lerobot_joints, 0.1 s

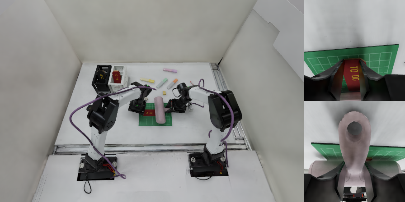R joints 16 109 66 -40 -21 106, 319 -113 29, 1 37 -93, -100 -2 -2, 29. L joints -38 122 91 -64 -8 -117, 314 64 22, 2 18 -98, 99 -17 -1, 24. Camera -110 19 852, 52 -3 -85, -4 -100 0
{"right_j1.pos": 16.0, "right_j2.pos": 109.2, "right_j3.pos": 65.7, "right_j4.pos": -40.0, "right_j5.pos": -20.6, "right_j6.pos": 106.5, "right_grip.pos": 33, "left_j1.pos": -38.4, "left_j2.pos": 122.2, "left_j3.pos": 91.0, "left_j4.pos": -64.1, "left_j5.pos": -8.1, "left_j6.pos": -117.1, "left_grip.pos": 28}

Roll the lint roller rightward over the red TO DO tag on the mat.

{"right_j1.pos": 12.7, "right_j2.pos": 108.3, "right_j3.pos": 62.6, "right_j4.pos": -42.3, "right_j5.pos": -13.8, "right_j6.pos": 102.5, "right_grip.pos": 0, "left_j1.pos": -38.2, "left_j2.pos": 123.9, "left_j3.pos": 89.5, "left_j4.pos": -61.4, "left_j5.pos": -8.1, "left_j6.pos": -116.7, "left_grip.pos": 27}
